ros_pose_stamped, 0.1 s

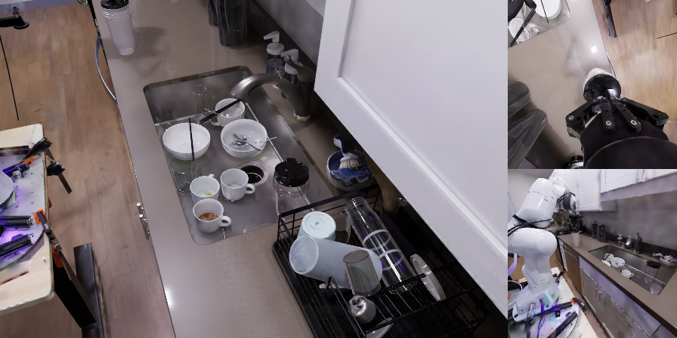R 477 574 220, -2 2 -100, -94 33 2, 3. Camera 404 -938 805, 26 65 -72, 93 -38 0
pose: {position: {x: 0.4767, y: 0.5742, z: 0.2204}, orientation: {x: 0.577, y: -0.816, z: -0.013, w: 0.001}}
gripper: {position: 0.0032}

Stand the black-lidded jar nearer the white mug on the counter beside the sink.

pose: {position: {x: 0.4772, y: 0.5699, z: 0.2155}, orientation: {x: 0.574, y: -0.819, z: 0.000, w: 0.003}}
gripper: {position: 0.0237}
